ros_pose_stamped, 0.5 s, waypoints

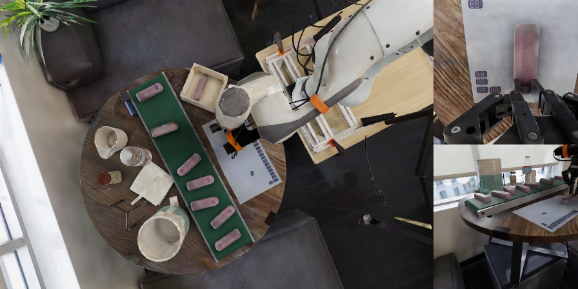R 411 -16 42, 0 0 -100, 100 2 0, 16. Camera 510 96 963, -3 -7 -100, -89 45 0
pose: {position: {x: 0.4113, y: -0.0157, z: 0.0418}, orientation: {x: -0.700, y: -0.714, z: 0.002, w: 0.000}}
gripper: {position: 0.0163}

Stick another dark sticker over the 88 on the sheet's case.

pose: {position: {x: 0.4130, y: -0.0215, z: 0.0489}, orientation: {x: -0.695, y: -0.719, z: 0.002, w: -0.003}}
gripper: {position: 0.0003}
